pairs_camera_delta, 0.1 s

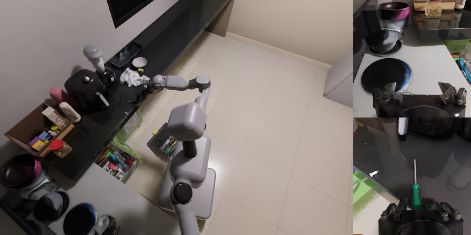R -349 -151 1543, -70 45 55, -13 -84 52, 37. L -435 614 1027, -64 -12 76, 60 -70 40, 88. Camera 1253, 0 -53 -85

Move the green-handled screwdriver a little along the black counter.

R: position x=-4 y=+3 z=+4 rotation rx=+0.1 ry=+0.1 rz=+0.0 grip=-2
